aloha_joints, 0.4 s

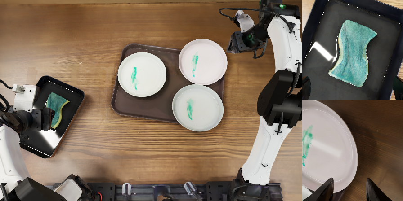R joints -9 134 122 -72 -18 -21, 483 -267 100, 14 29 -95, 25 -94 -25, 34. L joints 40 76 49 -43 19 42, 250 386 121, 47 -6 -88, -9 -100 1, 84. Camera 29 29 904, 31 0 -95, -1 -100 0
[0.694, 1.328, 0.847, -0.744, 0.339, 0.736, 0.90, -0.154, 2.346, 2.123, -1.249, -0.310, -0.363, 0.37]

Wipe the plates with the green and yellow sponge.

[0.679, 1.347, 0.818, -0.687, 0.338, 0.718, 0.89, -0.152, 2.351, 2.128, -1.248, -0.306, -0.365, 0.35]
